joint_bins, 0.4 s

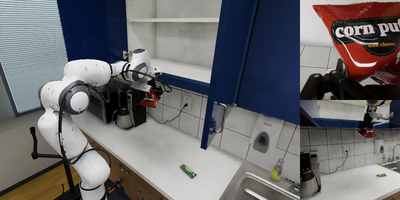R joints -2 -21 10 -122 3 126 -2, 544 90 505, 42 4 -91, -13 99 -1, 82. Camera -252 -614 960, 67 62 -41, 68 -73 0

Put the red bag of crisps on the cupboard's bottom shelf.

124 122 125 162 125 120 130 240
